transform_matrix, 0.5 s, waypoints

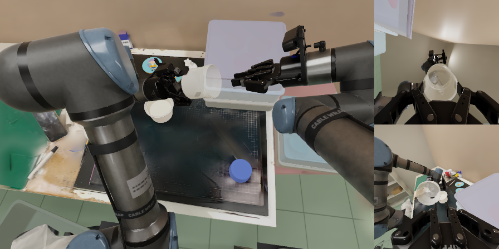R 474 -61 299, 12 88 -46, 91 -29 -31, 26. L 462 59 283, -16 -87 47, 25 42 87, 81. Camera 80 5 774, 45 10 -89, 12 -99 -5
right matrix: 0.403 0.907 0.122 0.474 0.379 -0.287 0.880 -0.061 0.833 -0.308 -0.459 0.299; gripper: 0.026
left matrix: 0.956 0.249 -0.156 0.462 -0.252 0.422 -0.871 0.059 -0.151 0.872 0.466 0.283; gripper: 0.081

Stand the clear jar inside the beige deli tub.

right matrix: 0.401 0.905 0.139 0.487 0.372 -0.300 0.878 -0.013 0.837 -0.301 -0.457 0.303
left matrix: 0.955 0.250 -0.158 0.462 -0.254 0.421 -0.871 0.059 -0.151 0.872 0.466 0.282; gripper: 0.060
